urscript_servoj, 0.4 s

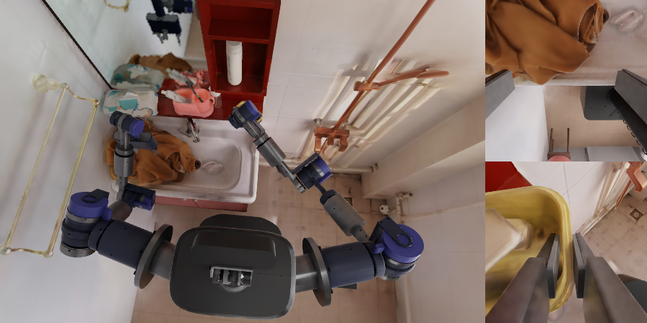R joints 155 -106 -115 -50 -14 104 82, 593 -39 42, 45 -29 -84, -67 -73 -10, 10. L joints 59 83 -92 -110 -12 141 -20, 402 468 23, -2 -1 -100, 1 -100 1, 90. Camera -16 -10 1198, 33 2 -94, 9 -100 1
servoj([2.7094, -1.8453, -2.0129, -0.8693, -0.2366, 1.8187, 1.4309]) # right
rq_move(225) # right
servoj([1.0335, 1.4481, -1.6111, -1.9119, -0.2125, 2.4547, -0.3461]) # left
rq_move(1) # left

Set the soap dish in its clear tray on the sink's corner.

servoj([2.6730, -1.8367, -2.0257, -1.0588, -0.2418, 1.9631, 1.3823]) # right
rq_move(236) # right
servoj([1.0277, 1.4468, -1.6114, -1.9092, -0.2135, 2.4568, -0.3462]) # left
